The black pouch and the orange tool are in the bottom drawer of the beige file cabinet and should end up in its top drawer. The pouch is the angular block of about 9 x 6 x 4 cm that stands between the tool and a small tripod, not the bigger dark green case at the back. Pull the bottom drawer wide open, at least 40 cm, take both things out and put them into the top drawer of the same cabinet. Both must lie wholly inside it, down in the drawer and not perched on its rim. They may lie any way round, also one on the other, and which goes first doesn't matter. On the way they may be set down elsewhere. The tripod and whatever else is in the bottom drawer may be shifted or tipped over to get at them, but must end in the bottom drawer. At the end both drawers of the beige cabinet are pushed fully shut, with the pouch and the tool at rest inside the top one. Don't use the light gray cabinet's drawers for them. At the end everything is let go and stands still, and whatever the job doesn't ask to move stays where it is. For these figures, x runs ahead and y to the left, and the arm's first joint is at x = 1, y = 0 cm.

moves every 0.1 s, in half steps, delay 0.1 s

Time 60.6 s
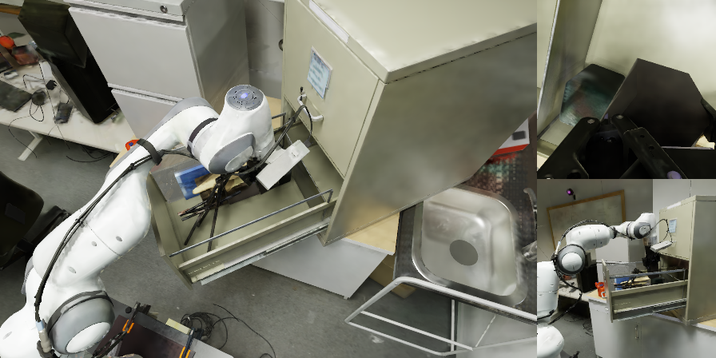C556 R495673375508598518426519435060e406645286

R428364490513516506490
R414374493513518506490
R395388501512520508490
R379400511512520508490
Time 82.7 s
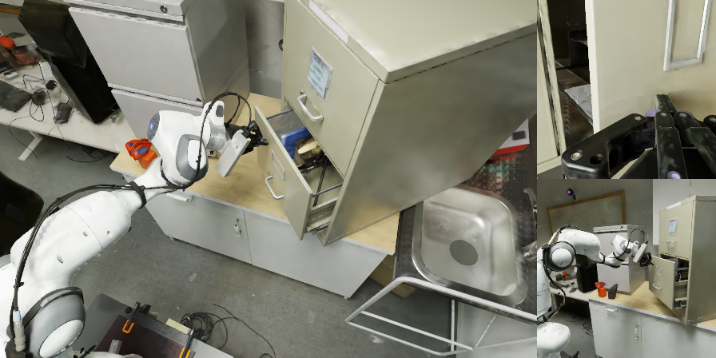C556 R503679408573558535447581476000e395642285

R601490550502502489500
R599490549502502489500
R582490543503502492500
R577490540503502492500
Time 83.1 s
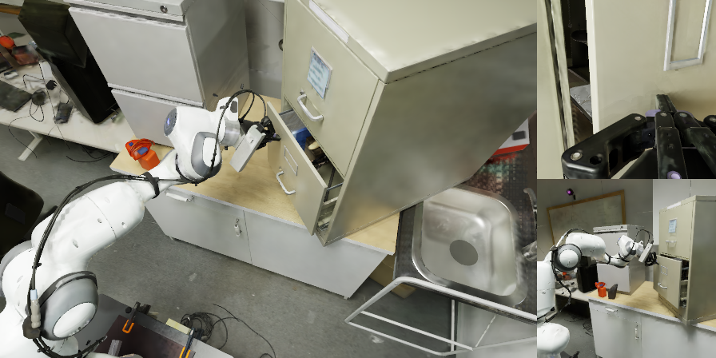C556 R512679412575557535449582476000e398646292

R572490539503502492500
R567490536503500492500
R564488534503500492500
R558490532504500493500
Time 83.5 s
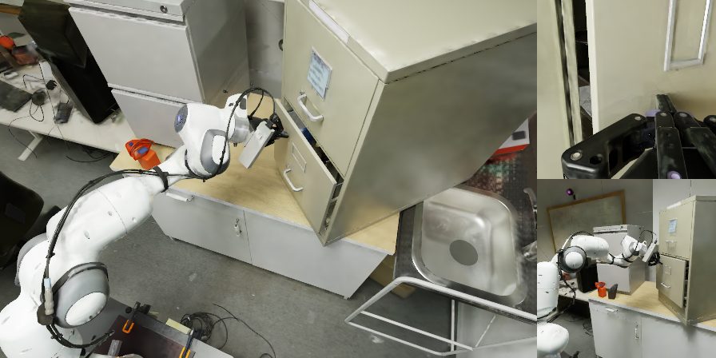C556 R517679414575556534449583476000e400649296

R553490529503500495500
R547490527503500495500
R542490524503500495500
R540490523503500495500
